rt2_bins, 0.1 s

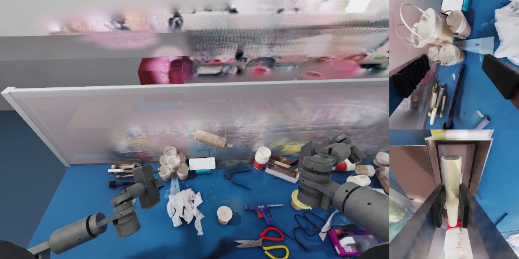R 641 -536 78, 14 28 -95, -89 45 0, 16. L 512 173 171, 65 -23 -73, -76 -27 -59, 68. Base. Camera 59 0 960, 71 1 -71, 0 -100 -1

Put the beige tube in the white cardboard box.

0 128 129 124 129 127 129 227 128 128 128 128 128 128 77 128 128 128
